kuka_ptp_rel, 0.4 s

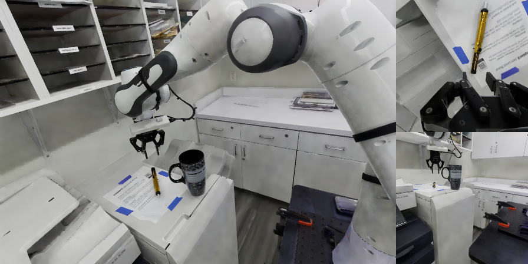R joints -4 35 -2 -85 2 122 28, 714 -66 101, 1 1 -100, 59 81 2, 44. Camera 174 403 518, 48 -75 -45, -87 -48 -12

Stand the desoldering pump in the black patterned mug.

PTP_REL {A1 0.23, A2 2.92, A3 -0.31, A4 3.90, A5 0.39, A6 -1.43, A7 2.24}
GRIP(44.1)
